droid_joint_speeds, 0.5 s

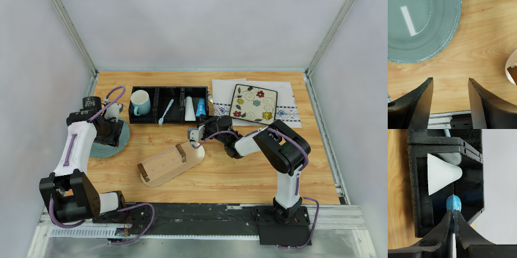R joints 38 111 44 51 -9 -74, 397 -4 85, 64 71 -29, 43 -2 90, 0. L joints 11 73 58 -55 5 22, 246 349 134, 34 -3 -94, -20 -98 -5, 43. Camera -167 10 952, 50 2 -86, 1 -100 -1

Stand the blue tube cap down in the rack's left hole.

[0.00, 0.00, 0.00, 0.01, -0.01, 0.00, 1.00, 0.00, 0.00, 0.00, 0.00, 0.00, 0.00, 0.50]
